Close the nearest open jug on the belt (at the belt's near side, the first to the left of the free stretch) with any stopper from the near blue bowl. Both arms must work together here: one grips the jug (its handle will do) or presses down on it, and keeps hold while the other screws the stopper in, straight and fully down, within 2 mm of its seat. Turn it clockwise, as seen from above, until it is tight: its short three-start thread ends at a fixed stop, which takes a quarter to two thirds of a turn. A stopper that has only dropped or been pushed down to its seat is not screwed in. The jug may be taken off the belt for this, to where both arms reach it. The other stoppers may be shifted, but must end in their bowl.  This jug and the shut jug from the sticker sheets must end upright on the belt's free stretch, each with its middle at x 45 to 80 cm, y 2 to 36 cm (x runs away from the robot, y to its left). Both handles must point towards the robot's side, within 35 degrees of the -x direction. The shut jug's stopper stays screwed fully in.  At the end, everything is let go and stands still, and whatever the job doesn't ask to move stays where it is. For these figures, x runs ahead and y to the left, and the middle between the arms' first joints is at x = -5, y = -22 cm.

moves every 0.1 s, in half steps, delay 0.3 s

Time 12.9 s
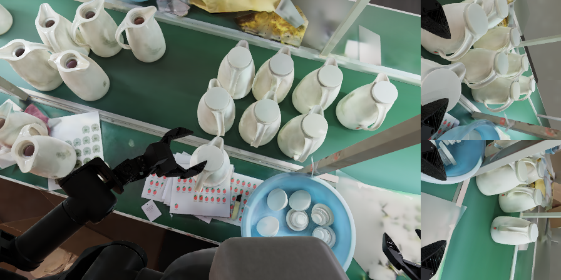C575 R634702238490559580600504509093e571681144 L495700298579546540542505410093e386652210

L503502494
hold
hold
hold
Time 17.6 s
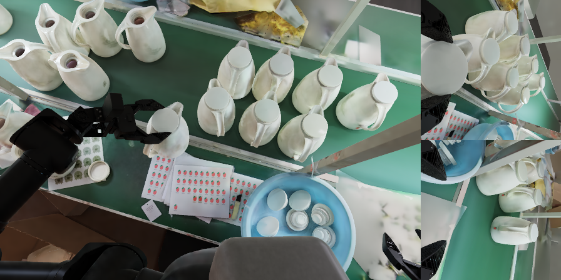C575 R634702238490559580600504509093e571681144 L465695320580555523528499404077e381635229

L421492596505484510490e509466551
L433490597505486508490e513476557
L447488597506488503490e518486561
L459490596506488499490e522498558
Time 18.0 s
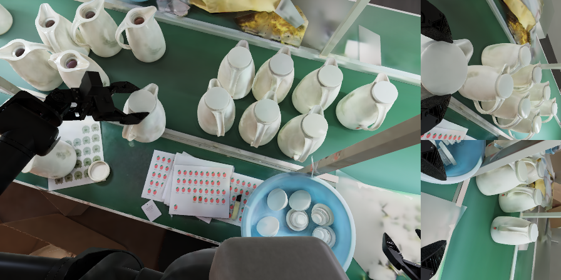C575 R634702238490559580600504509093e571681144 L446695337572561532539503408077e381626236

L468496589506486495490e523508556
L474502583505486491490e525520550
L475510575505484489490e524530544
L472520565503482488490e523540536
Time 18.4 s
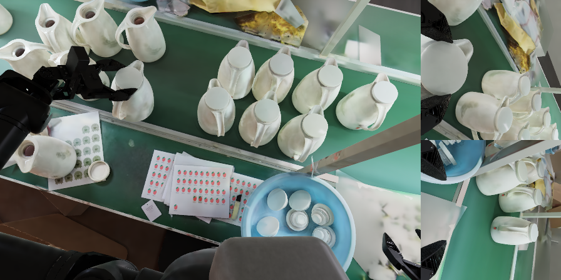C575 R634702238490559580600504509093e571681144 L436693356568560541547507412077e385624248

L471526555503482486490e523546528
L466530545503482486490e520544520
L463532534501482488490e517542514
L462532524499484490490e515536509
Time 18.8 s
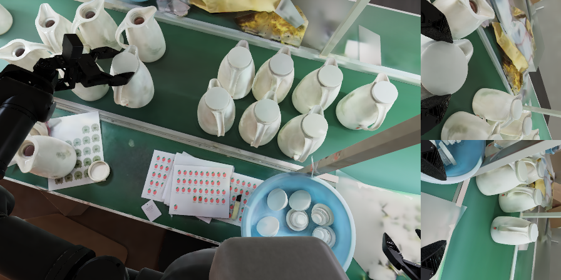C575 R634702238490559580600504509093e571681144 L431695370568553551557505418077e389630256

L465526517499486490490e511530505
L473520511501490492490e508522501
L482512506500494496490e504514500
L492504501e500504498
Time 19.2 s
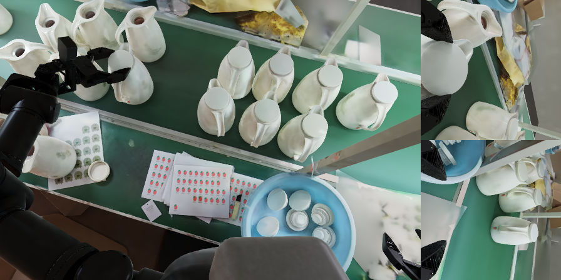C575 R634702238490559580600504509093e571681144 L425702376566548558566500425077e392637259

L498496502
hold
L498498502
L498498502
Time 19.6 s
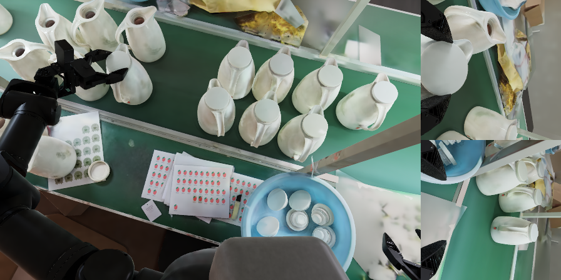C575 R634702238490559580600504509093e571681144 L422704377565546561569499427077e394640259

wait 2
L498508500
L498516500
L500522500502500498490
L500524498
L500526498
L500524498
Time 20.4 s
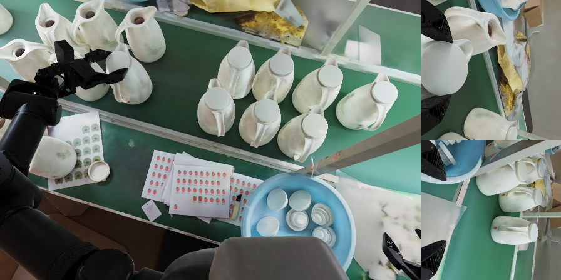C575 R634702238490559580600504509093e571681144 L422705378565546561569499428077e394641260

L500520496
L500516496
L500512498
L502512498
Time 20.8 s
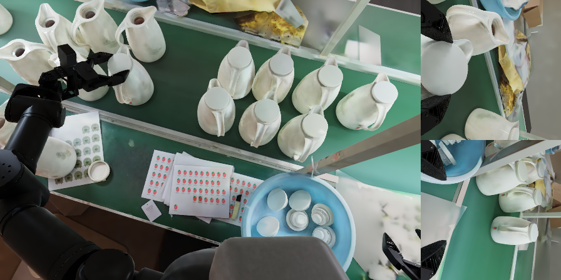C575 R634702238490559580600504509093e571681144 L422709378565545562569498428077e396644261

L502510496500500500517
L500508496500500500517
L500508496498500500514
L499512494498500500507
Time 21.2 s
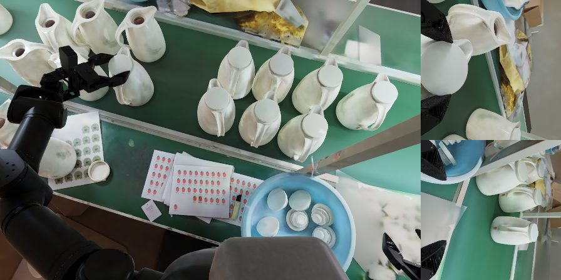C575 R634702238490559580600504509093e571681144 L422710378565544562569499428077e397645261

L495482488
L488454483
L476434478
L473436472
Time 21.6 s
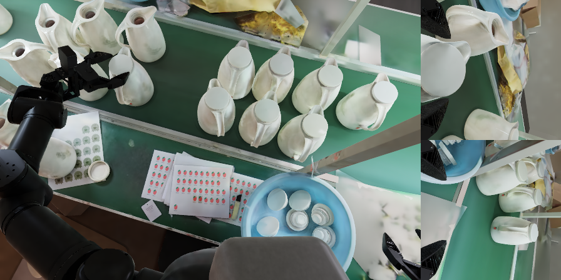C575 R634702238490559580600504509093e571681144 L422709378565543562569499428093e396644261

L484468479
L495496490
L503512494
L499512494
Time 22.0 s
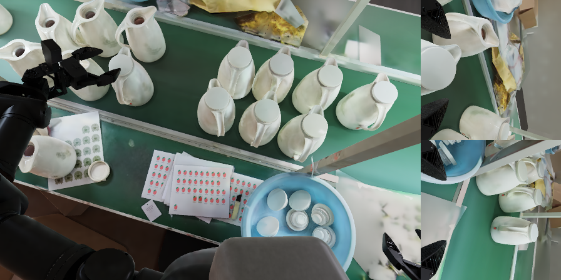C575 R634702238490559580600504509093e571681144 L418696375565543562570499428093e390636256

L499512494
L500510496
L500508498
L500506498
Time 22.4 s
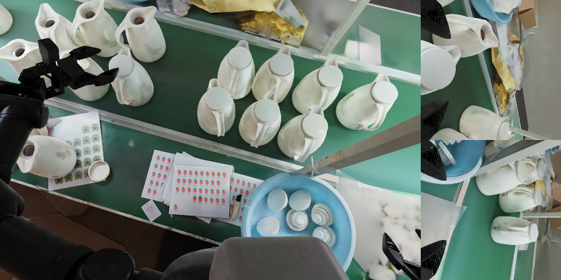C575 R634702238490559580600504509093e571681144 L418696374565543562569499428093e389635255

hold
hold
hold
L498500502e500500500
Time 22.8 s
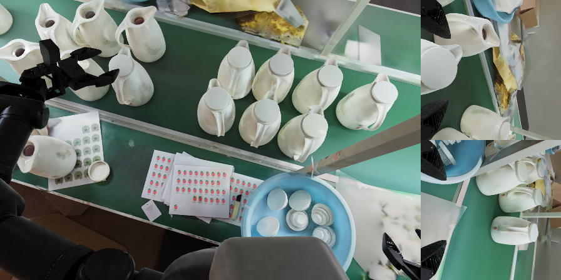C575 R634702238490559580600504509093e571681144 L418696374565544562569498428093e389635255

L493496513500494500500e502500502
L487488529504486498500e502500504
L480480546507478493500e505502506
L473480555507472493500e505504508
L463480560505466493500e507504509
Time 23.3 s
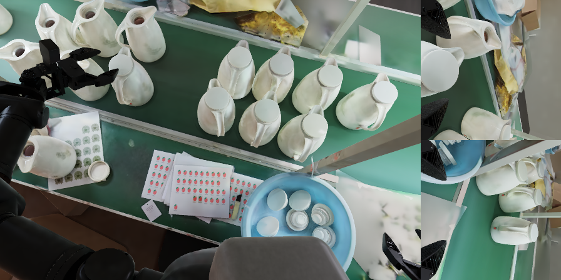C575 R634702238490559580600504509093e571681144 L416697375563544564572499430093e390635255

L454478565505460491500e507504511
L444476568507456489500e509506513
L436482562505454489500e511506515
L427488555501450490500e511504515
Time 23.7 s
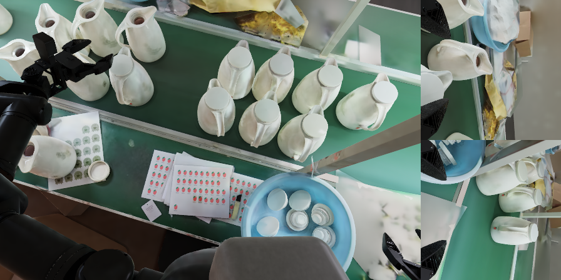C575 R634702238490559580600504509093e571681144 L409693387548538579586498449093e391636256

L422490548499448490500e512502517
L421496536497448488500e512502517
L420506524493446489500e514502519
L423514509491446489500e514502519
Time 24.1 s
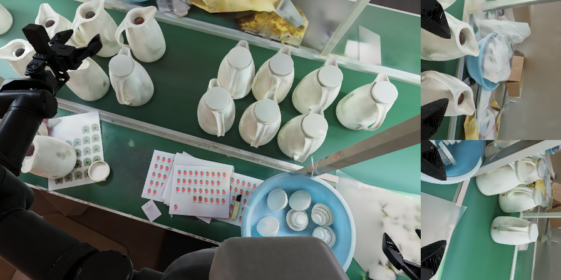C575 R634702238490559580600504509093e571681144 L394690399519534592598492482093e393637259

L432520498487448487500e514500519
L438526486483448488500e516498521
L447526475483450490500e516498521
L460530464481454490500e514496519
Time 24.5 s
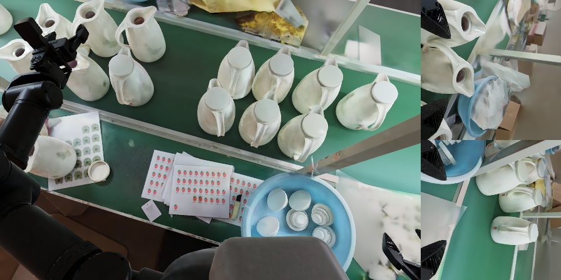C575 R634702238490559580600504509093e571681144 L376693402485539591596484523093e395637263

L470532457479458490500e514496519
L480528454477462490500e514496519
L489524451477466490500e514496517
L497520450477468490500e513494515
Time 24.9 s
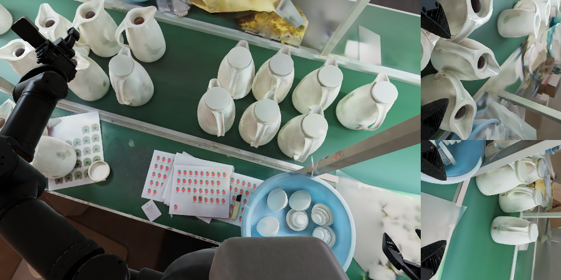C575 R634702238490559580600504509093e571681144 L365700395458554573580483558093e398637266

L503516451479472492500e511494515
L510512457481478494500e511494513
L511508463484482496500e509494511
L511504471485486495500e509496509
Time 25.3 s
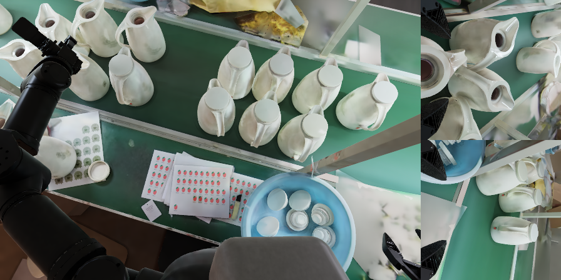C575 R634702238490559580600504509093e571681144 L362705384446568550561491579093e401636269

L510502477490490497500e507496507
L505500487496494498500e502498504
L504498498e500498502
hold
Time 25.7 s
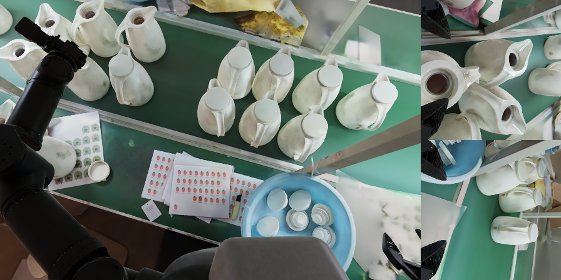C575 R634702238490559580600504509093e571681144 L363707376443575534550499586093e402635271

hold
hold
hold
L507498493497502494490
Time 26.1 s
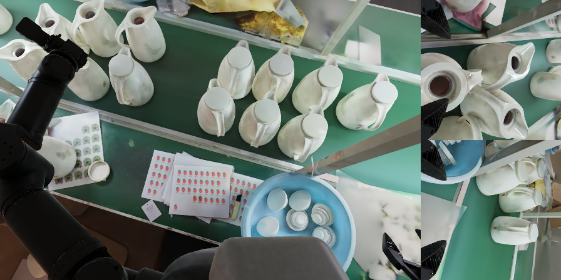C575 R634702238490559580600504509093e571681144 L364708375442575532549500587093e402635272

L515498487495504492490
L511500487495504492481
L511506489495504490486
L502512496497502494481
L490514503500500498487
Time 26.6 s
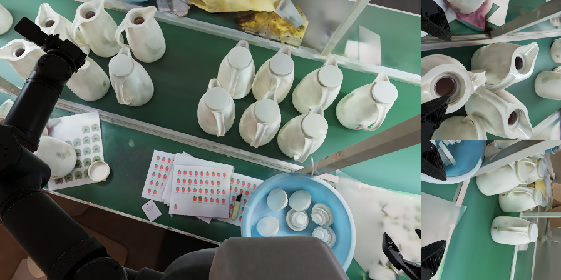C575 R634702238490559580600504509093e571681144 L366708373446578531550500586084e401634271

L490520505500500500481
L490522505500500500486
L488524505500500500481
L488522505500500500487
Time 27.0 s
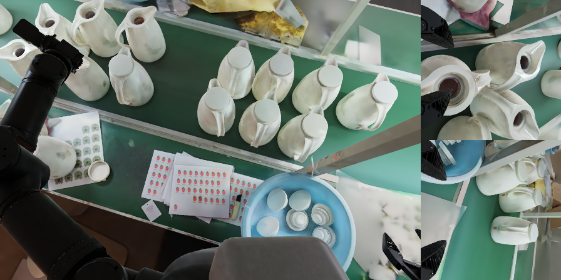C575 R634702238490559580600504509093e571681144 L366710372449580531551500586064e401634271

L492516501498500500491
L498510500
L500504500500500502460
L500500502500500502460
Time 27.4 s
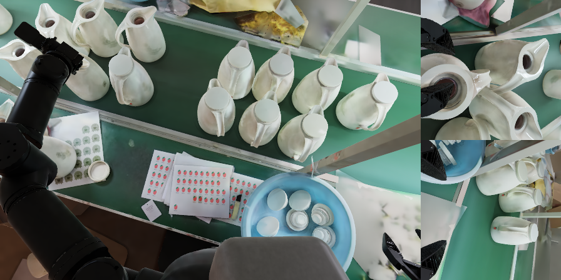C575 R634702238490559580600504509093e571681144 L364714374449580531551499586044e404635273

L500500500500502500468
L500502500500502500481
L500502500500500500481
L500500500500500500481
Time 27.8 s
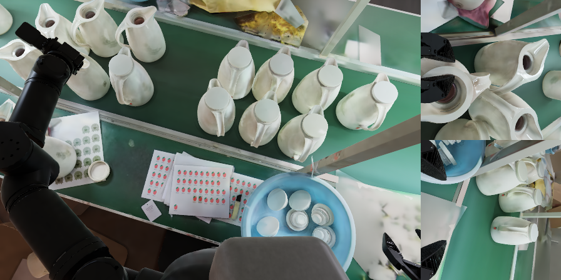C575 R634702238490559580600504509093e571681144 L364714374448580531551500586020e405636273

L501480494500506500490
L503458490500510500490
L500454482502520500490
L500458480504530500490
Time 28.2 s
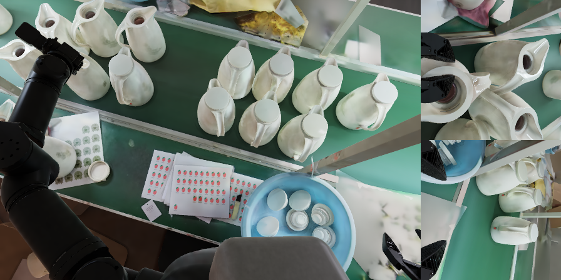C575 R634702238490559580600504509093e571681144 L364714373449580531552500585020e403635272

L501466472502536500490
L499470470502536500490
L499470470502534502490
L499470470502534502490
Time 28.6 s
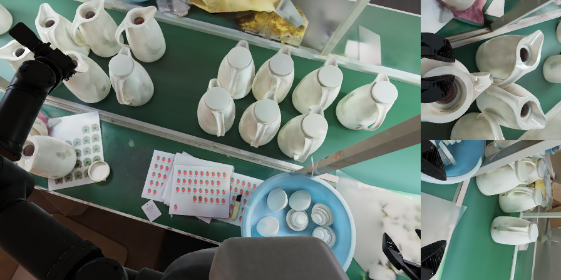C575 R634702238490559580600504509093e571681144 L366708369456581539567500575020e394630263

L501470472502534500490
L502468474502534500490
L500464476504532500490
L502462478504532500490
